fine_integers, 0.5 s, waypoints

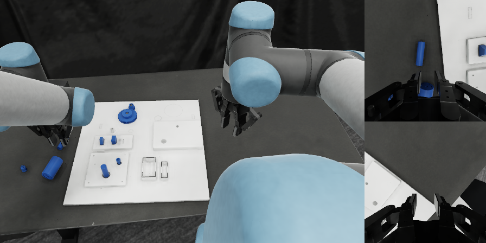R 340 -191 178, 0 0 -100, -83 -56 0, 30. L 454 272 64, 0 0 -100, -23 -97 0, 23. Camera -130 2 726, 67 -10 -74, -15 -99 0
34004,-19108,17755,-27670,14766,-9,3020,45446,27173,6369,31181,-3626,67,2349

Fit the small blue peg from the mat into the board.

34011,-19106,17758,-27671,14766,-9,3035,40695,37952,5933,30853,-5743,1,2361
